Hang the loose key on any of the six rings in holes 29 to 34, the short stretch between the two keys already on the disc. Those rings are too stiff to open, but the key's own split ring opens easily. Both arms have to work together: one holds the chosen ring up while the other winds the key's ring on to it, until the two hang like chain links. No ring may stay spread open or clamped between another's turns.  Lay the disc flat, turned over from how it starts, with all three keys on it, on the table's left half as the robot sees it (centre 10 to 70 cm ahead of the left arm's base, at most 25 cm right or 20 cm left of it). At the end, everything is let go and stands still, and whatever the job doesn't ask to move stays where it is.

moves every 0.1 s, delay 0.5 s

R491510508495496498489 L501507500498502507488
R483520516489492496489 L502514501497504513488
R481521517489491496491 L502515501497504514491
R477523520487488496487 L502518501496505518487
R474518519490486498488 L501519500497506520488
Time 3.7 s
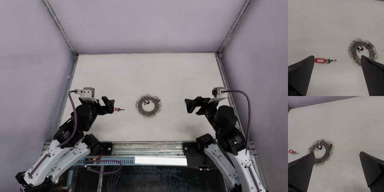C561 R563672342471519594593530523088 L451677345522526594595475485089

R477509517494488499491 L499515501498504518491
R475510520493487500488 L498517501498505519487
R473508521493486501488 L497518502498505520488
R477502519496488501491 L497515502498504518491
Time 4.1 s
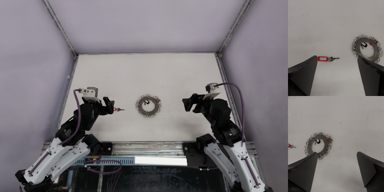C561 R560679346468533589593530522076 L452680345522531593597482483076

R475502522495487502488 L498517501498505520487
R472498525495487503488 L499517501498506521488
R475489524499488504491 L498514501499505518491
R473494527497488505487 L497515502499506519487
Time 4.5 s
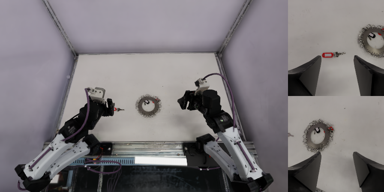C561 R554689350460549578591531527059 L453686345522538590597496477058

R472499526495488505488 L496516502499506520488
R475495524497489505491 L497513501499506517491
R473499527495489506488 L498514501499507519487
R472502526493488506488 L498514502499507520488
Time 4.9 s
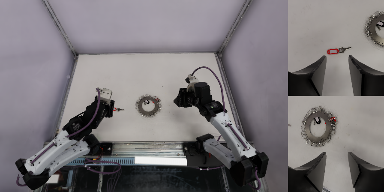C561 R548699355454563563589535530043 L455691345521545587595512471043

R474498525495489506491 L498512502500506517491
R473502527493489507489 L498514502499507518489
R472505525491489508490 L498514502500508519489
R474501523493490508493 L498510503501507516492
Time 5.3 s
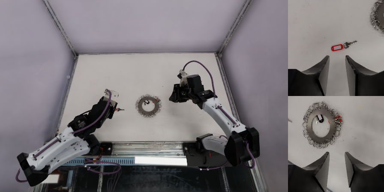C561 R542705360449570549586541532029 L455697346519552584590526464029

R474506522490490508500 L499510503501508517500
R474508519488490508500 L500510504501508517500
R476504517490491508500 L501508505501507515500
R475508518487491508500 L502509505501508516500
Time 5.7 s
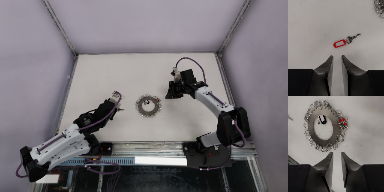C561 R535711366443574535582547532012 L455703346515558580581538456012

R474511515484491509500 L501510506501509516500
R476506514486492509500 L502506505502508514500
R475510514485493510500 L501508505502509515500
R476509509484493510500 L502508505502509515500
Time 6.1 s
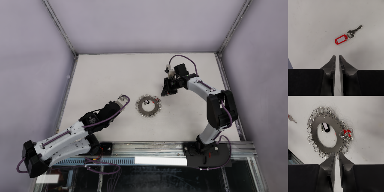C561 R528718374438575521577555531008 L455708345512564576569549448007

R476504511485493510500 L502507506502509514500
R482498506489495508500 L502510506501510516500
R490491496493496506500 L503511506501511518500
R494484493496497505500 L502507505502509514500
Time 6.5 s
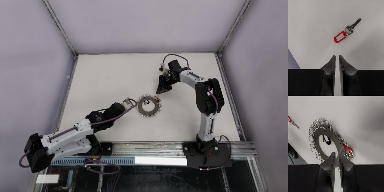C561 R522725381433574507573563526008 L456713345508569572556557440007

R495482496499497505500 L502508505502509514500
R495483498500498505500 L501505506503509513500
R495483499501498504500 L502506506503509513500
R495485499501498504500 L501504505502507510500
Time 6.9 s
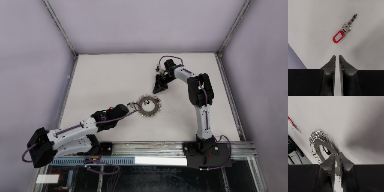C561 R517732385430571495569570519008 L456718345504572570541562434007

R497487500501498503500 L501502505503506509500
R498490500 L502500505503505508500
R499494500 L502503505502506510500
R500497500 L501504504502506510500
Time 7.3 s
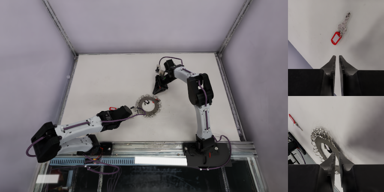C561 R516731384429570493568571518008 L457722346500574567526565429007

R501497500 L501503504502506509500
R501498501 L500499504503505506500
R500498501 L500497504503503504500
R500498501 L499495504504502503500
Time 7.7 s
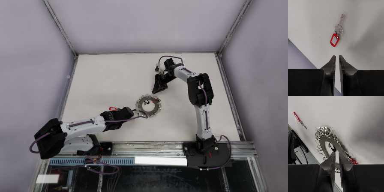C561 R515728384427568491565573519008 L457725346498575566516566426007

R500498501 L500495504504501502500
R500498501 L499495503504500502500
L499496503503500502500
L499496502503500502500
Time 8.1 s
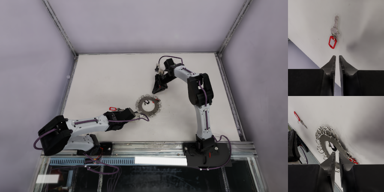C561 R515728384427567491565573519008 L457727346496576565507565425007

L499497502
L500498501
hold
hold
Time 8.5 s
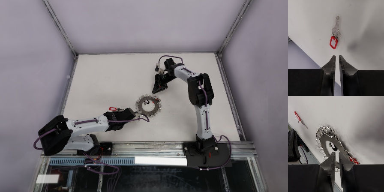C561 R515728384427567491565573519008 L458727346496575566506566425007

hold
hold
R496505499 L500505503
R492508498500499499500 L500509507
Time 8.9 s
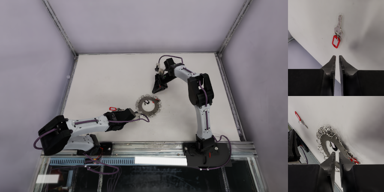C561 R515727384427567492565573519008 L457726347495573568505568427007

R488511498500498499500 L500513510
R487513497 L500513510
R487515498500498499500 L501511510
R492515500 L503506507499500497500
R494517501 L503506506499500497500
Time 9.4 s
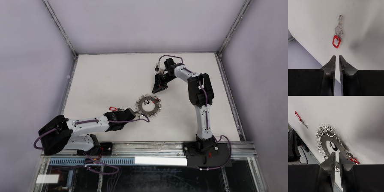C561 R515727384427567492565573520008 L458726347495573568504568427007

R494519501498500499500 L503508505498501497500
R492521500497499498500 L503510506498501497500
R491523498497499498500 L502511505498501497500
R492523499497499498500 L503508504498501497500
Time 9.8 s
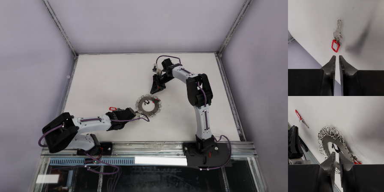C561 R512727383426567491564573523008 L457730350493573568503569427007

R495522499496500498500 L504505502498501497500
R498520500496501498500 L504504501498501497500
R499520501496501498500 L503504500498500497500
R499519501497501498500 L502504500498500498500
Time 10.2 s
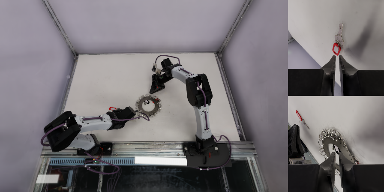C561 R511727383426567491563573525008 L457731351493572569504569428007

R499519501497501498500 L502504499497500498500
R499517500497501498500 L501503499498500498500
R499511500
R499504500
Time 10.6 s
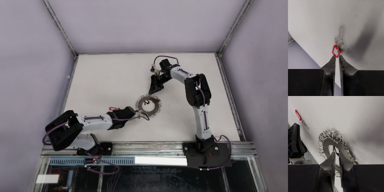C561 R509728383426567490563573526008 L457732352494572569504569428007

hold
hold
hold
hold
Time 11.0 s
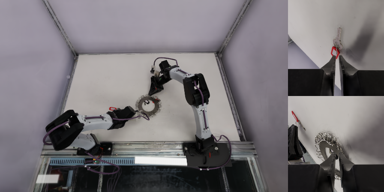C561 R509733383427567488564574523008 L457733352494573568504568427007

R499500500 L500499502
R497501500 L499499502
R497501500 L499499503
R498501500 L500499504
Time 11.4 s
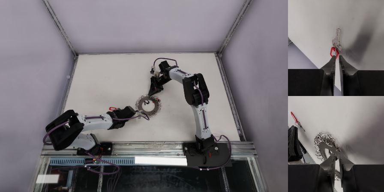C561 R509733383427567488564573522008 L458733352495574567504568426007

L501500503
L501500502
hold
hold
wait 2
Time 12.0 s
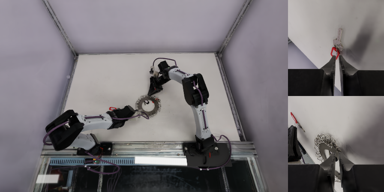C561 R508733383427568489564573523008 L457733353495573568506568427007

R499501500 L500501501
R498502500 L500502502
R497503500 L500503502
R496504500 L500504502
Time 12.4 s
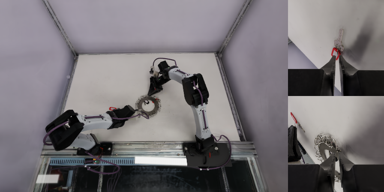C561 R508733383427568489564573523008 L457733353495573568506568427007

R496504499 L501502501
R497504499 L500501501
R498504498
R499503498
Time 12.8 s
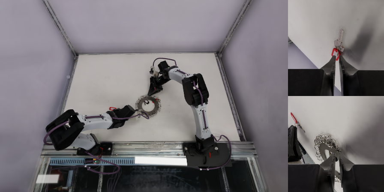C561 R508733383427568489564573523008 L457733353495573568505568427007

R500503498
R500503498
R500503498
R500503498
